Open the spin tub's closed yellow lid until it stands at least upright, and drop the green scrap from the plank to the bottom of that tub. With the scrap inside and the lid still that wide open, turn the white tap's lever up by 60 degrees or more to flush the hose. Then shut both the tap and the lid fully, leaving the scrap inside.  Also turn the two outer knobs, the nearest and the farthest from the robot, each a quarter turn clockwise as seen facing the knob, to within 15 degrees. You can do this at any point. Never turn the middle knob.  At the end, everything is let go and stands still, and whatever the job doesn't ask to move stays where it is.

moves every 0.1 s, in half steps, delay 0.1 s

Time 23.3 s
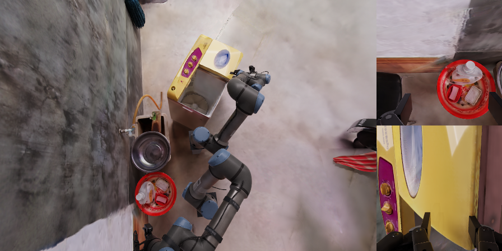C576 R599857457421547540541588478045 L448767165452588497491499600088

R496462502
R496464504
R498476502
R498488502
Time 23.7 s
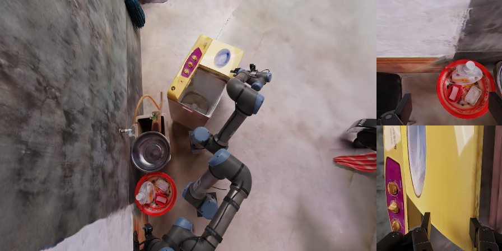C576 R598851458421547540541588478045 L448767165452588497491499600088

R498494500
R498496500
R498496500
R500496502
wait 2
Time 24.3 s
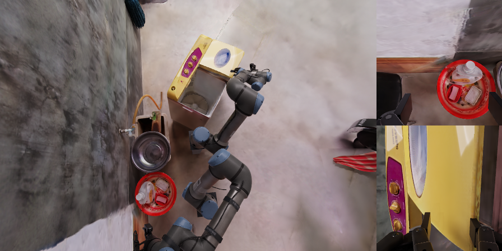C576 R598851458421547540541588478045 L448767165452588497491499600088

hold
R498486500500500496500
R496476502498500494500
R496468500496500492500
R496470502496500494500
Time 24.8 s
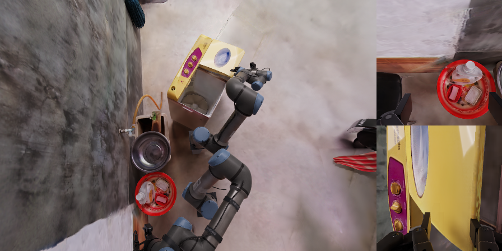C576 R598847458423549540544587477045 L448767165452588497491499600088

R498468502496500492500
R496468502496500492500
R498468502496500492500
R498478500
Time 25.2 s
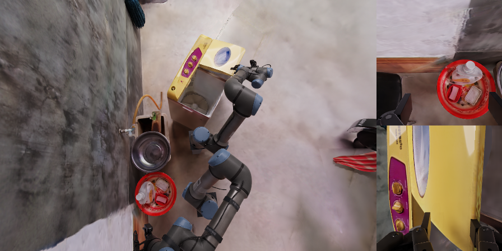C576 R597841458425554538548584475045 L448767165452588497491499600088

R498478502496500494500
R494476502496500494500
R492468504496500492500
R492470504498500494500
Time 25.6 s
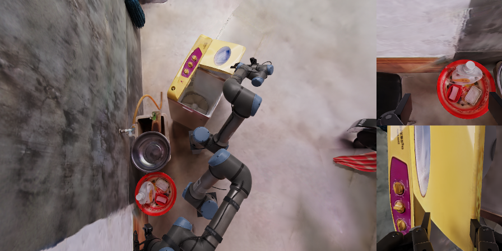C576 R596837459427557537551582474045 L448767165452588497491499600088

R492470504496500494500
R494470504496500494500
R494468504496500492500
R496478502
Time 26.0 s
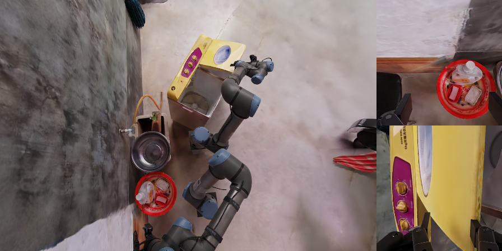C576 R595831460429561536554579472045 L448767165452588497491499600088

R494478502498500494500
R492478504498500496500
R488470506496500494500
R488472506496500494500
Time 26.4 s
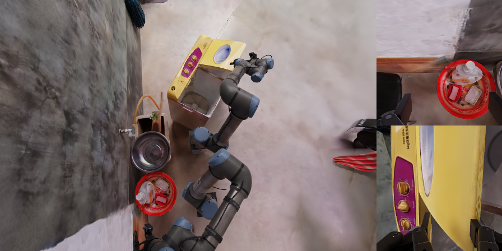C576 R593827460431563535556577471045 L448767165452588497491499600088

R490470506496500492500
R490472506496500492500
R490470506496500492500
R492478504
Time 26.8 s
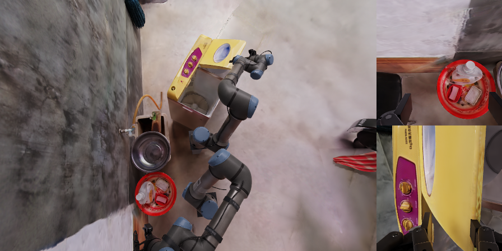C576 R591822462434567533560574469045 L448767165452588497491499600088

R492478504498500496500
R490478506498500494500
R486472508498500492500
R484474508496500492500
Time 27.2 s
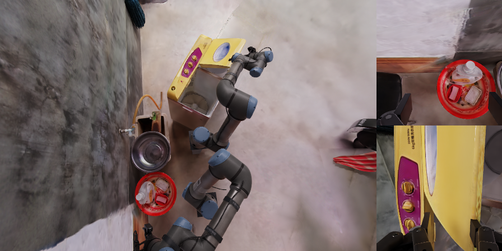C576 R589817463436570532562571468045 L448767165452588497491499600088

R486474508496500494500
R486474508496500494500
R486472508498500494500
R490480506
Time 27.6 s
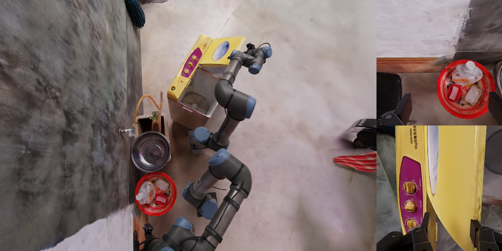C576 R586813464439573531565568467045 L448767165452588497491499600088

R488480506498500494500
R486482506496500494500
R482474508496500492500
R482476510496500494500
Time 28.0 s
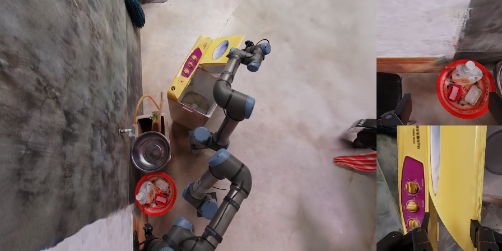C576 R584809465441576529567565465045 L448767165452588497491499600088

R482476510496500492500
R482476510496500494500
R482476508498500492500
R488482506
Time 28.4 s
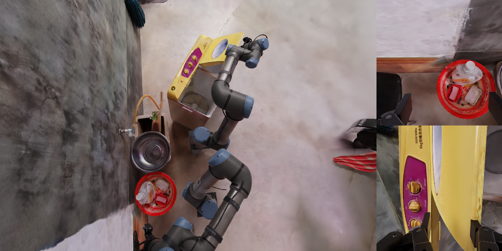C576 R580804467444578528570562464045 L448767165452588497491499600088

R486484508498500494500
R484484510496502494500
R478478513496500494500
R480478510496500494500
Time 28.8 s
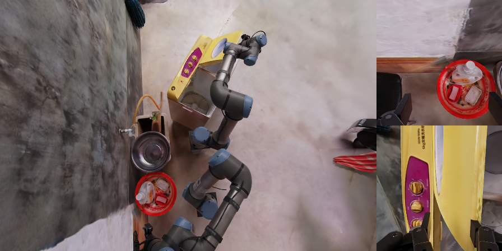C576 R577801469448581527572559463045 L448767165452588497491499600088

R480478510496500494500
R480480510496502492500
R478478511498500492500
R484484508
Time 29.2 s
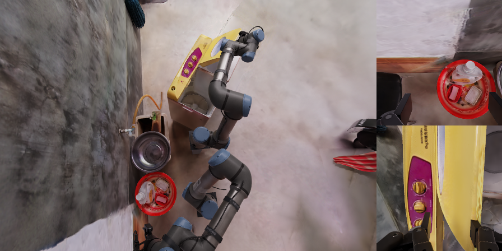C576 R573797471451584525574555462045 L448767165452588497491499600088

R484486508498500496500
R484486510496500494500
R476482513496500492500
R476482513496500492500
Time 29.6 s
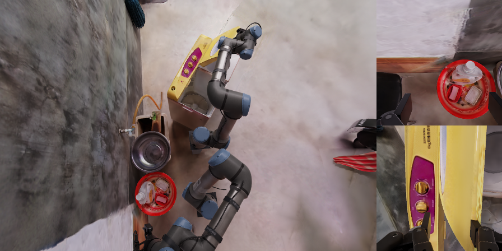C576 R570794473454586523576552461045 L448767165452588497491499600088

R476484513496502494500
R478484515496500494500
R478484513498500494500
R484488510
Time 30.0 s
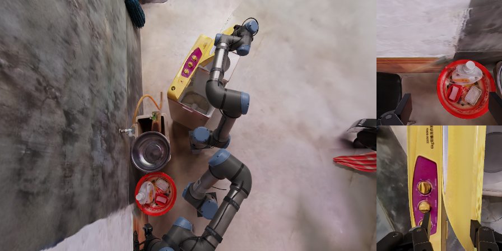C576 R565791475457588522578548460045 L448767165452588497491499600088

R482492510498500494500
R480488512496500494500
R474490515496500492500
R476490515496500494500
